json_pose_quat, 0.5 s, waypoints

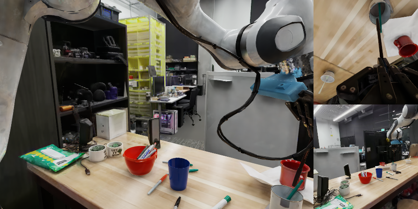R 556 -479 273, 23 -29 -93, 78 62 0, 6. Camera -50 -390 437, 83 53 -19, 54 -84 0
{"arm": {"position": [0.556, -0.479, 0.273], "rotation": [0.170, 0.428, 0.884, -0.081], "gripper": 0.006}}

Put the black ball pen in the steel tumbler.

{"arm": {"position": [0.551, -0.471, 0.226], "rotation": [0.171, 0.429, 0.883, -0.081], "gripper": 0.000}}
